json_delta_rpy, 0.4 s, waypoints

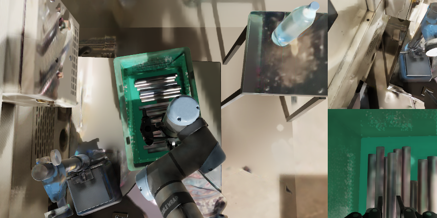R 585 -241 54, -15 20 -97, 97 -15 -18, 23. L 363 225 427, 47 0 -88, 0 -100 0, 88. Camera 572 -242 1020, 11 -2 -99, -34 -94 -2

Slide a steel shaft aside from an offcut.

{"right": {"position": {"x": 6.3, "y": -1.3, "z": 24.1}, "rotation": {"roll": 0.0, "pitch": -0.4, "yaw": 0.0}, "grip": 0.77}}
